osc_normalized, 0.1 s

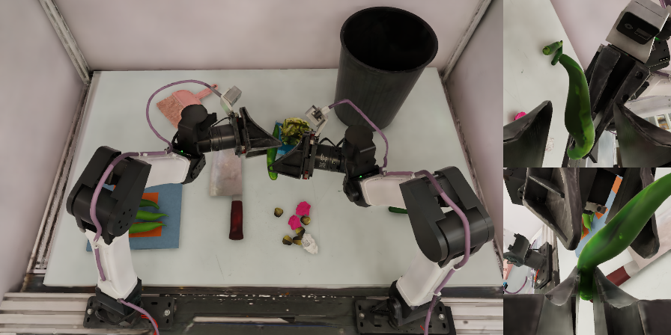R 303 -23 173, 21 98 -5, 70 -19 -69, 10. L 349 -21 189, 23 -97 -5, -38 -14 92, 59. Camera -174 6 968, 51 3 -86, 2 -100 -2

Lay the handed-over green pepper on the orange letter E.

[-0.003, 0.003, -0.006, -0.001, 0.003, 0.004, 1.00, 0.007, -0.002, -0.001, -0.002, -0.008, 0.001, -0.44]
